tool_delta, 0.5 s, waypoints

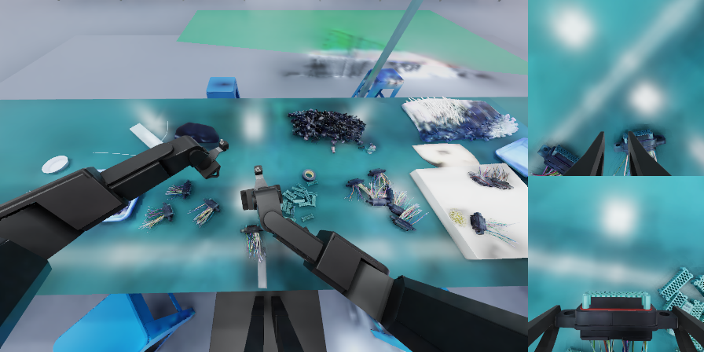R -13 533 218, -12 90 42, 98 4 20, 93. L -191 500 299, 13 98 11, 70 -1 -71, 20. Base. Camera 628, 0 87 50, 100 0 0

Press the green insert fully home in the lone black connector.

R479494552495494504458 L497492497502499500501 B500500500
